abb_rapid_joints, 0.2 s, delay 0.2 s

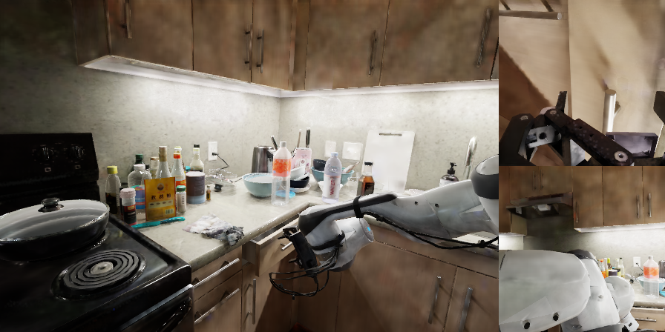R joints -50 89 53 -75 11 195 8, 823 -230 -83, 83 4 -55, 55 10 83, 87. Camera 262 419 396, 76 -63 -18, -63 -77 3
MoveAbsJ [-49.6,89.2,53.2,-75.5,11.3,195.4,8.5], vmax, fine, tool0;
g_MoveTo 87.4;

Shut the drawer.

MoveAbsJ [-50.0,88.6,53.1,-76.5,11.4,195.6,8.6], vmax, fine, tool0;
g_MoveTo 87.6;
